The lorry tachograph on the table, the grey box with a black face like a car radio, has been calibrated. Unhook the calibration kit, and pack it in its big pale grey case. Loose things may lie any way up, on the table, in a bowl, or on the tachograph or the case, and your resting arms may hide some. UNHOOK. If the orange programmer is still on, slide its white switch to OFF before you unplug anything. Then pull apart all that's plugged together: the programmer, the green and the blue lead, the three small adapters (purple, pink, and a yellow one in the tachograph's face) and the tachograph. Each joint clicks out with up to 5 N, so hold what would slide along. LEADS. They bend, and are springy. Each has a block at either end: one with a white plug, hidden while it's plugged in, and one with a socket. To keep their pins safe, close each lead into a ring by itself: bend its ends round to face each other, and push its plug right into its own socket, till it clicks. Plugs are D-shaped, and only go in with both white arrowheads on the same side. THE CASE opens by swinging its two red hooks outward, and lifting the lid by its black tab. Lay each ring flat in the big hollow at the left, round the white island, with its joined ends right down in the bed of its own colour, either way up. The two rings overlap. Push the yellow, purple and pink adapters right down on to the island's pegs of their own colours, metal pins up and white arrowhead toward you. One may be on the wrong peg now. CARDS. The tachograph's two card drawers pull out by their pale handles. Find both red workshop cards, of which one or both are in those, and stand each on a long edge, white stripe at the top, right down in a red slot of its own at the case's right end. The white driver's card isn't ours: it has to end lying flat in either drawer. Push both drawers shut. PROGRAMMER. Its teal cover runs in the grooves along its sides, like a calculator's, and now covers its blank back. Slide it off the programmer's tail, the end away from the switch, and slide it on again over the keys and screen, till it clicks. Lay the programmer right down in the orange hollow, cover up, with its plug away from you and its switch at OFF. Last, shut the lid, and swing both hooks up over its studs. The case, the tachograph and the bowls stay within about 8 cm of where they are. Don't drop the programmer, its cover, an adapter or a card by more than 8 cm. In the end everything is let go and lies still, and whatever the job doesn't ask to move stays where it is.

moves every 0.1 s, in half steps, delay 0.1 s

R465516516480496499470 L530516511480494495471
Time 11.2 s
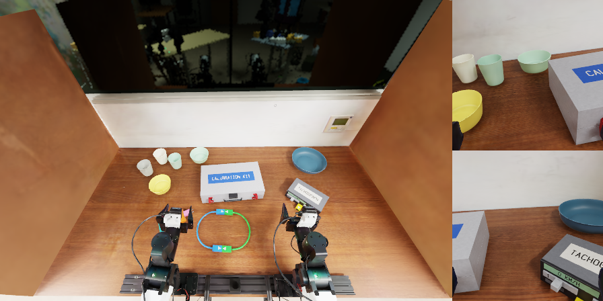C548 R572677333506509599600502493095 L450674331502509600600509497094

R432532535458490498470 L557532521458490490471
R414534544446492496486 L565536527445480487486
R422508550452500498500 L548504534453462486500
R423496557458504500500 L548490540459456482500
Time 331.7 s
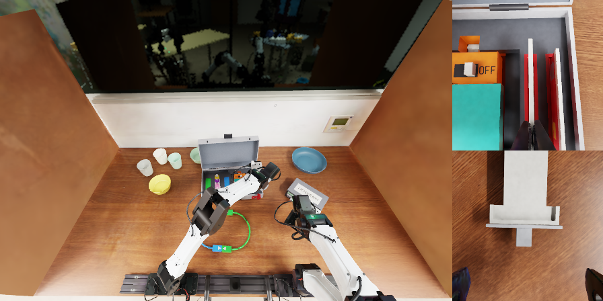C548 R581703319528592527575497434077 L536700381494579561600500510002

L499504512
L500510510
L500514510
L500514508
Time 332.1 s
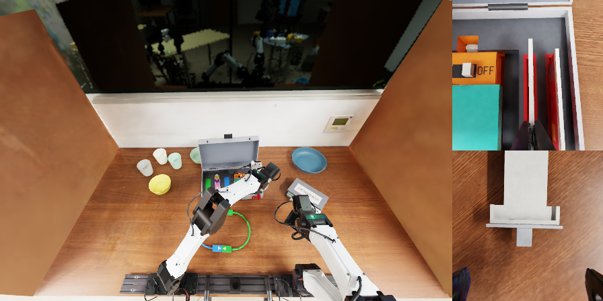C548 R581703319527592527575497434077 L536700382494578562600500510002

L498514504
L498514504
L498514504
L498514504
L498514502
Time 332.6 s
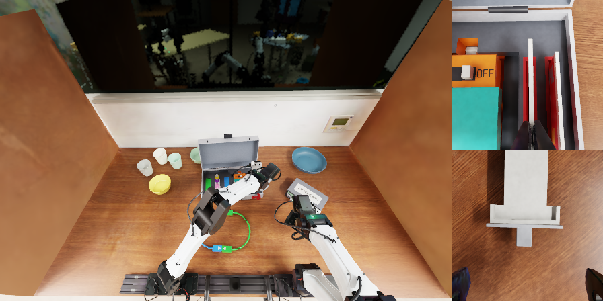C548 R581703319527592527575497434077 L536700382494578563599500510002

L500512500
L502510498
hold
hold
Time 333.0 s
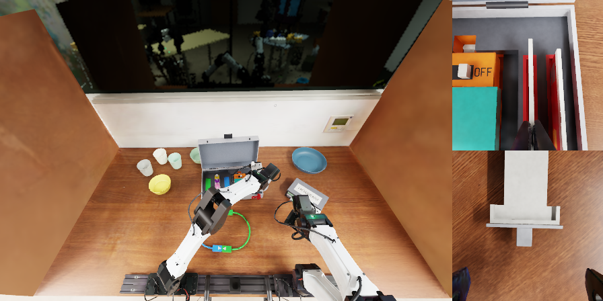C548 R581703319527592527575497434077 L536702382493578562599500510002

hold
hold
hold
hold
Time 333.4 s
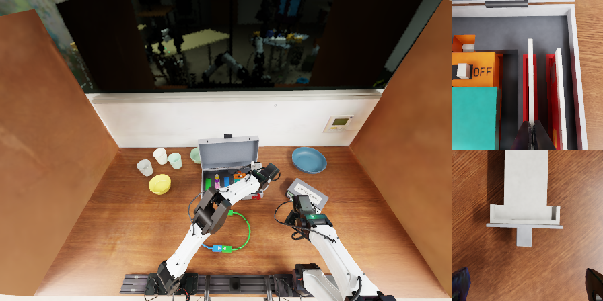C548 R581703319527592527575497434077 L536702382494578562599500510002

L500496498
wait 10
L500502500504500500499
L500508498508500500499
L498508498506498500499
L496504500508498500499
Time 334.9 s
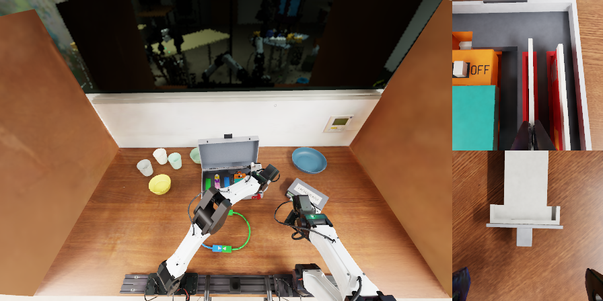C548 R581703319527592527575497434077 L536704382494578563600500510002

L496508498512498503499
L496508498510498502499
L494512498510498504499
L494516498510498502499
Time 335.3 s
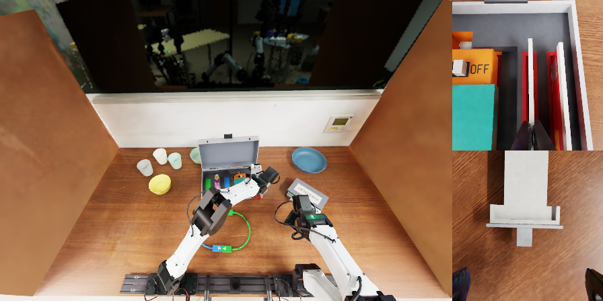C548 R581703319527592527575497434077 L536705382494575566599499510002

L494516498508498502499
L494514498
L494512500
L496510500
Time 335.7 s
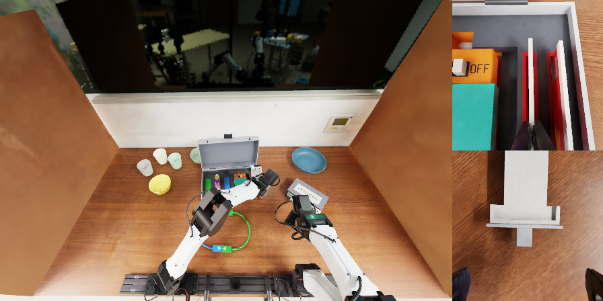C548 R581703319527592527575497434077 L536705382494572569599499510002

L496510500
L496512498
L496510500
L496510498
L496510498
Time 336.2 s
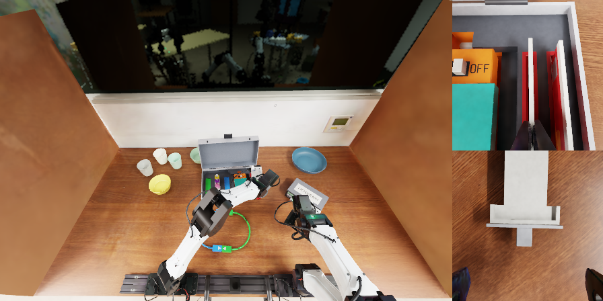C548 R581703319527592527575497434077 L536705382494572569599499510002

L498510498
L498508498
L498510498
L498504498500500500514
L500498500500500500513
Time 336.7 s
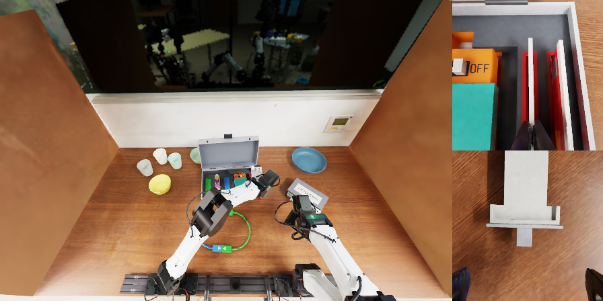C548 R581703319527592527575497434077 L536706381494572570599499510004

L500494500500500500509
L506480510506498498500
L505478512506498498500
L503478512508498498500
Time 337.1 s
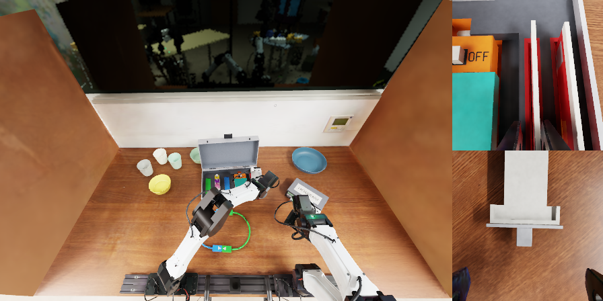C548 R581703319527592527575497434077 L536708380494574567600500509015

L503478512508498498500
L503478512508498498500
L503478512508498498500
L503478512508498498500
L502480510506498498500
L502482508
L504484506
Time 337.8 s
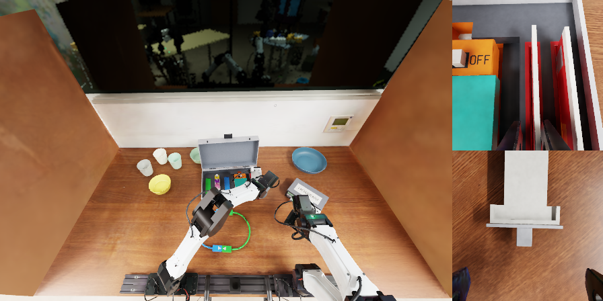C548 R581703319527592527575497434077 L535707381493573568600500510015

L506484506
L506484506
L504488504
L502494502
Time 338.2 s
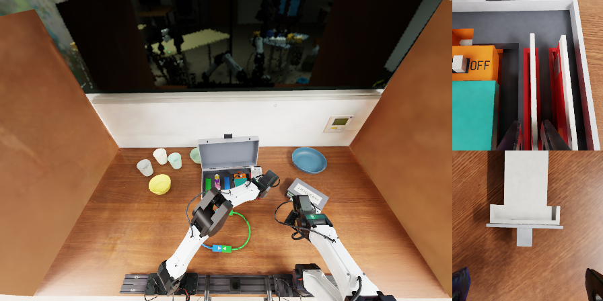C548 R581703319527592527575497434077 L536706381494572569600499510015

L502496500
L502496500
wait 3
R500500500500500500463
R500498500500500500463
R500500500500500500482
